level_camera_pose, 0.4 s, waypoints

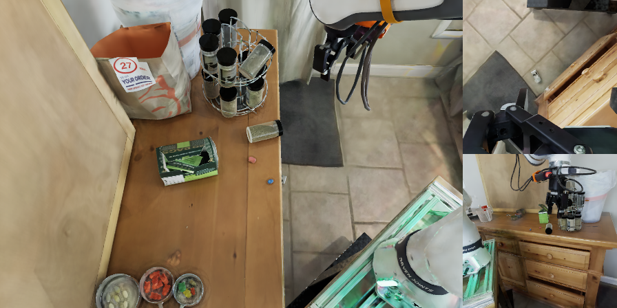R 250 622 548, 18 98 -11, -72 5 -69, 88. Camera 794, 0 89 46, 100 0 0
R563656387518598489428505431088

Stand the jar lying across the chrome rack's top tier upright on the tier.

R552653395505588454406488468080
